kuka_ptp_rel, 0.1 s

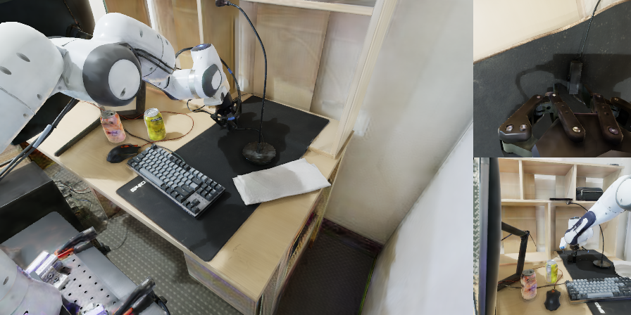R joints 9 65 -2 -62 -14 141 130, 829 91 32, 29 -13 -95, 88 -36 31, 43. Camera 96 -457 623, 62 44 -65, 58 -81 0

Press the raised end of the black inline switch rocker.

PTP_REL {A1 0.04, A2 0.12, A3 -0.03, A4 0.19, A5 0.05, A6 -0.04, A7 -0.02}
GRIP(41.7)
